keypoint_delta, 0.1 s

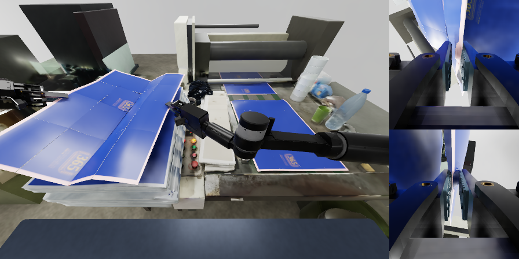R -104 317 460, -67 12 73, -16 -99 2, 9. L -537 282 475, 68 42 60, -56 83 5, 9. Base. Camera 647, 0 70 71, 100 1 0

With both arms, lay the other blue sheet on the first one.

R500500500499491500501509500 L500500500505493499495507500 B499490501
